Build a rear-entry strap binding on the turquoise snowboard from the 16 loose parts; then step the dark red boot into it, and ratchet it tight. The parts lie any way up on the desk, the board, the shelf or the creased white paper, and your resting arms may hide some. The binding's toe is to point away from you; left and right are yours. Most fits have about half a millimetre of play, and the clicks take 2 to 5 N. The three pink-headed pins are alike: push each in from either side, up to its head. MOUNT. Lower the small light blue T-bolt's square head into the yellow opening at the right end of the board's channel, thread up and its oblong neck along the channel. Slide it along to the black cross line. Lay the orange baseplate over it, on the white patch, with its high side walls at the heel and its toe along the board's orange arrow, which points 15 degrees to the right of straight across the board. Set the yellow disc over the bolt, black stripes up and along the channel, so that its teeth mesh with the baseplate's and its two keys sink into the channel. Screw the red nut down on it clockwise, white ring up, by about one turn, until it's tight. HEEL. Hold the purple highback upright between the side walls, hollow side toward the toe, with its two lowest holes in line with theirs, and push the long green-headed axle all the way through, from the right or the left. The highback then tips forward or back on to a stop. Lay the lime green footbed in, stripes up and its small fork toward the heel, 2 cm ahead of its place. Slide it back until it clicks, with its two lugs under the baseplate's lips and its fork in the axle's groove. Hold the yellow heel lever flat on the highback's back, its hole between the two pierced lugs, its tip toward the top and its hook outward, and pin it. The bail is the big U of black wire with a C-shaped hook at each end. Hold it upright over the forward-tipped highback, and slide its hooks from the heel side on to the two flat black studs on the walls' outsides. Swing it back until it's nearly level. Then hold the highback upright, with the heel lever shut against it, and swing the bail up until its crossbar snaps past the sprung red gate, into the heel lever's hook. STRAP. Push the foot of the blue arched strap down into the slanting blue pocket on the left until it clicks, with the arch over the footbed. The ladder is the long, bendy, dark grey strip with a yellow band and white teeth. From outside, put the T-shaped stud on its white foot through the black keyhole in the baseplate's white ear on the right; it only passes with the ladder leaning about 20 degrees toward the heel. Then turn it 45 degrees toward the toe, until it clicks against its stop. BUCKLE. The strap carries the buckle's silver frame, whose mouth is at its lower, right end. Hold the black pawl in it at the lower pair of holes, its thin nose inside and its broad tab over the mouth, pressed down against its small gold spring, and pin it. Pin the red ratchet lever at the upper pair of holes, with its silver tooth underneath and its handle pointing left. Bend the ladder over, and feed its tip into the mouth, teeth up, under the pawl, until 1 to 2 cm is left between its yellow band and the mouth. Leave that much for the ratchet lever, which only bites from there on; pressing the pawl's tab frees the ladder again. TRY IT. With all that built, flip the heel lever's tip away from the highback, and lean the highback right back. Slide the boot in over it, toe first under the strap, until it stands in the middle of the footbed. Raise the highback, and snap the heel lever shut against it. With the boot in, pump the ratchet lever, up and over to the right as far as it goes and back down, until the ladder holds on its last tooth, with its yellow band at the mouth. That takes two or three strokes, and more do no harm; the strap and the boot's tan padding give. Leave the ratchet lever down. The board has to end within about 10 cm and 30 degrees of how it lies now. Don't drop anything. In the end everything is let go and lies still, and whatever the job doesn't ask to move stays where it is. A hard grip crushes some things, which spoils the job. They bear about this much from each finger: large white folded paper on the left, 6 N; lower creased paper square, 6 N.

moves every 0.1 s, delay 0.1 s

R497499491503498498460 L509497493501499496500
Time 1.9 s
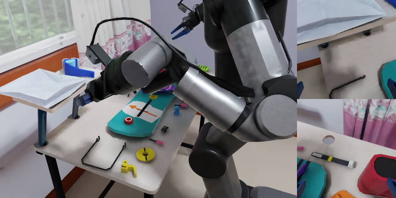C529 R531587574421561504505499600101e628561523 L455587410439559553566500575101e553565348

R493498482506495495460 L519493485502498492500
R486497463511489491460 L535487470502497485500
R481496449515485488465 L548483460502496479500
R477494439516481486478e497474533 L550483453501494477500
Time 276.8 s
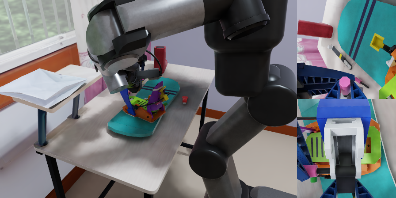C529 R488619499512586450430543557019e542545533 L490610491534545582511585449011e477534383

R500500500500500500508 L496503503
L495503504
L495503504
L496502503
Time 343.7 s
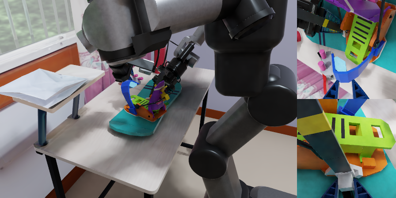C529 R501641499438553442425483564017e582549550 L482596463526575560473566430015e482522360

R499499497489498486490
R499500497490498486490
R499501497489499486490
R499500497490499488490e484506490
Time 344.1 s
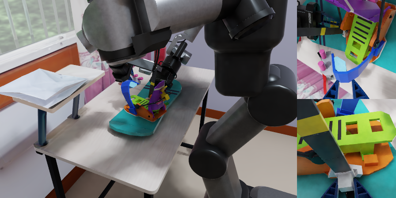C529 R501641499452554431424515564017e569546550 L482596463526575560473566430015e482522360

R499500497492499489490
R499500497495500494490
R499500498
R499500498
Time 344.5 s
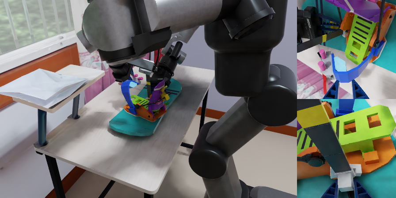C529 R501641499459552425427530561017e564547547 L482596463526575560473566430015e482522360

R499500497
R499500497
R499500498
R499500498
R499500497
R499500497
R499500498500500500514
R499500498500500500507
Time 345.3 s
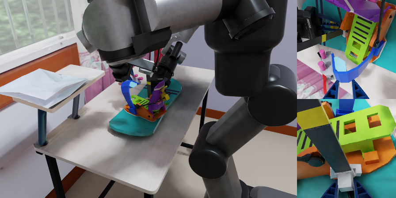C529 R501641499459552425427530561017e564547547 L482596463526575560473566430015e482522360

R499500497
R502502499
R502501500
R502501500
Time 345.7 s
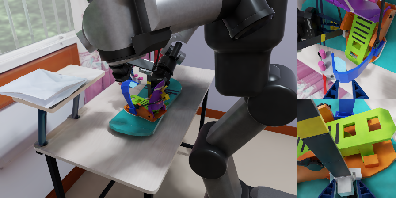C529 R500641498459552425427530561024e564547547 L482596463526575560473566430015e482522360

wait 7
R502497504 L495509506504497499494
R504494508 L491519512509494499494
R505487513498501504500 L484535519516489496500
R506480515496503507500 L479546526521485494500
R502474508492508515510 L485544523516487494500
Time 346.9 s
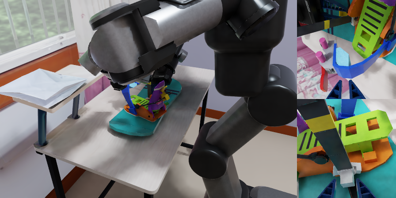C529 R503637502457549425426528561024e568546549 L476605471520562576481579441008e485534360

R498468500488512522510 L492532520511491495500e523552515
R498468495486514524506e544528491 L495515516505495498500
R497469494486515525500e539534482 L499508509
R497478495489513519500 L499502504
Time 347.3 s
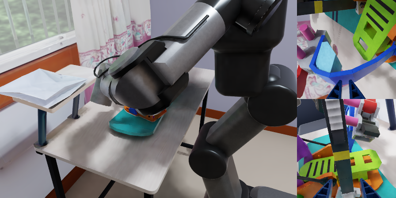C529 R502625502436524427428516568033e581551549 L474616478515550585492586450008e493552364

R499487497493509512500
R498493500497505506500
R498498501
R498499501
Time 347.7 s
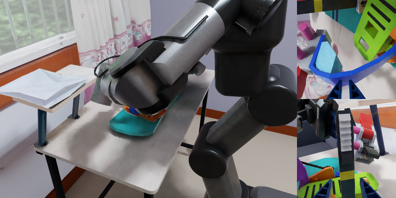C529 R502619500424503435435509575034e588559543 L473616479515551585491586450008e492553365

R499499500
hold
R498498500
R499499500
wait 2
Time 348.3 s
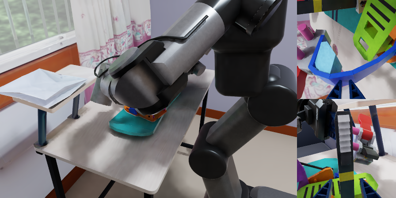C529 R501619500424502435435509576034e587559543 L473617479515551585491586450008e492553365

hold
R495500496
R490500492
R485500493496500496500
R482501495492500492500
R483504502489500487500
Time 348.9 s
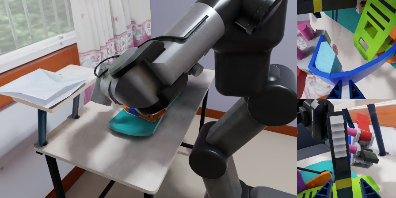C529 R497619498424503435436516576034e585560543 L473617479515551585491586450008e492553365

R485505508486500482500
R488505509489500485500
R491504506493499490500
R496502502496499495500
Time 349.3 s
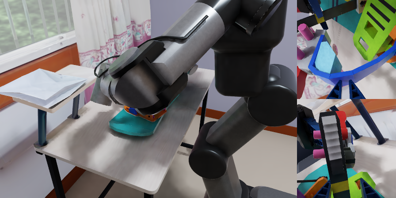C529 R492621501424507435443540571034e580559543 L473617479515551585491586450008e492553365

hold
hold
hold
hold
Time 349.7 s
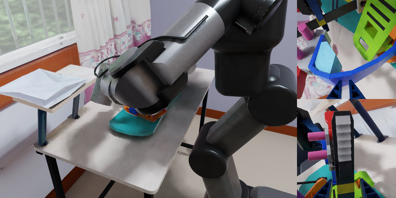C529 R491621502425508434444545569034e578559542 L473617479515551585491586450008e492553365

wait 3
R501500501500501501500 L500501502
R502499501500502503500 L500501504
R502500501500501502479 L501501505501501500500
R501501501499501500479 L501502505
R500500501500501500489 L501501503
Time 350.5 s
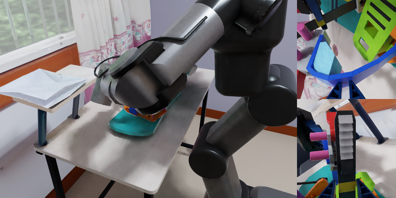C529 R491621502424506435444544570022e579560542 L473617480515551585490586450008e492553366

R500500500500500500494 L502499501
R500500500500500500494
R500500500500500500494
R500500500500500500504
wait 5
R504502503502498499500
R508505505504497497500
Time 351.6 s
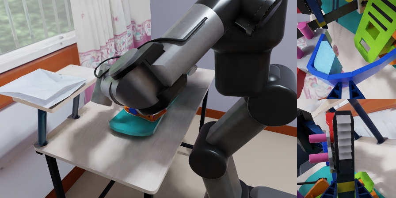C529 R491621502424506435444544570019e579559542 L474617480515550585491587451008e492554367

R514509509509494494500
R518512510512492491500
R517513509513491489500
R515512507514490489500
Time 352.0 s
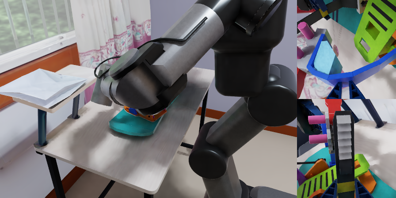C529 R497625506432523431442541571019e579552548 L474617480515550585491587451008e492554367

R512510505516489488500
R510509503516489488500
R507507501516489488500
R506507500517489487500
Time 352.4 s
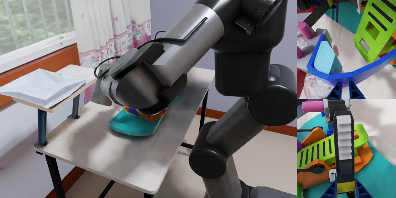C529 R502631508449550430439537571019e574540554 L474617480515550585491587451008e492554367

R501504497517489488500e473471502
R498502495517488489500e468473496
R495500494513490492500
R495499495509493494500
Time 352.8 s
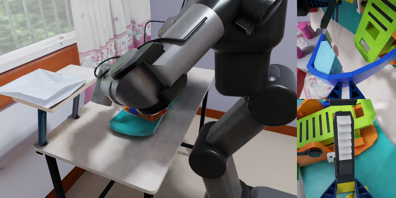C529 R503634507471573439436532570019e564529555 L474617480515550585491587451008e492554367

R498500498505496497500
hold
Re504503501
Re504503501
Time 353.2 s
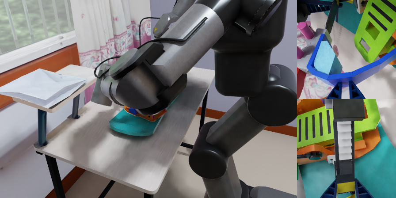C529 R502634506477578442434531568019e557524553 L474617480515550585491587451008e492554367

hold
hold
hold
hold
